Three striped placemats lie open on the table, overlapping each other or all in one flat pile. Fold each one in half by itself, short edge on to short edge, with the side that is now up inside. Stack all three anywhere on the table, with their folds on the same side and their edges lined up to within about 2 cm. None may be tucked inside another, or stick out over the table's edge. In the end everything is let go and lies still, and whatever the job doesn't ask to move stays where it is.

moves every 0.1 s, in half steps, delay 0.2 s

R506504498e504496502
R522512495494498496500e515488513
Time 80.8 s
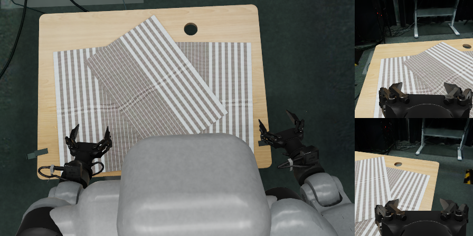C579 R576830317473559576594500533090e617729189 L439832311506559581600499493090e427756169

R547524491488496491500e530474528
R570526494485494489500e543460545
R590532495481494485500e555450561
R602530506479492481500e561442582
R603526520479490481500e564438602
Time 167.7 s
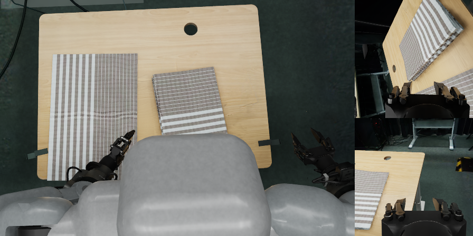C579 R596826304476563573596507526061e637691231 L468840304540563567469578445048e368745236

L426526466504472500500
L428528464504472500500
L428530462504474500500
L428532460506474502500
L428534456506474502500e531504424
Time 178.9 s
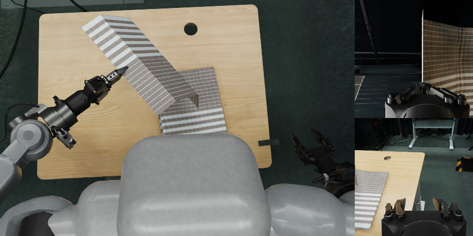C579 R596826304476563573596507526061e637691231 L472766336576514563489599491002e367737216

L551514483498530502498
L534512494498520502498
L534512496500518500498
L551516483498526500498
L543514488498522500498e509524549
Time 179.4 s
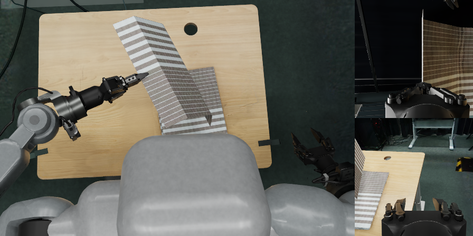C579 R596826304476563573596507526061e637691231 L485767332589515544487599494002e369746225

L542514494500518500498e509518551
L553522491498520502498
L563522488498522500498
L558532499498512500498
L556546509498504500498e523526545
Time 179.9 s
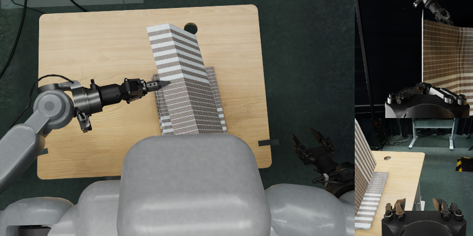C579 R596826304476563573596507526061e637691231 L501769326596515522486599497002e374755237

L554550509e519518545
L504552502495502512498
L456550495493500520498
L454534501497498516498
L456510493497500514498e460442504
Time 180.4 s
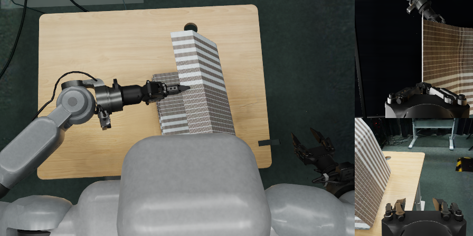C579 R596826304476563573596507526061e637691231 L512777326597517516484599497002e379761245

L441506487495502518498e448422503
L425506488497500522498
L459504490499500512498
L459510490499500514498
L445520487495500518498e472440492
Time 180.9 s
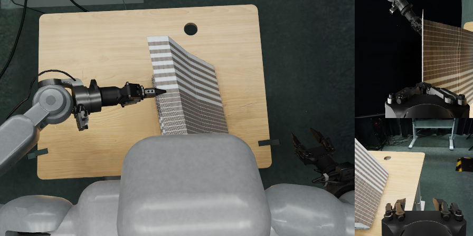C579 R596826304476563573596507526061e637691231 L495783324592534517466594493002e368744244

L431524488495500522498e471428490
L458516492497500512498
L464524492497500512498
L455540487497500516498
L441552487495500520498
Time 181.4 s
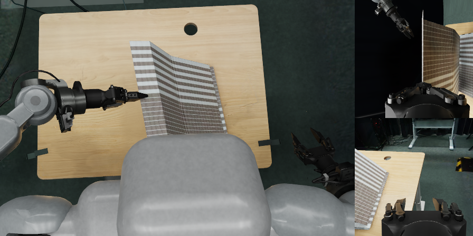C579 R596826304476563573596507526061e637691231 L483787322587547516454588491002e362732241

L462534492495500512498
L466544498495500510498
L458562498495498514498
L450574495495496518498e498490502
L466548498497498512498e498488506
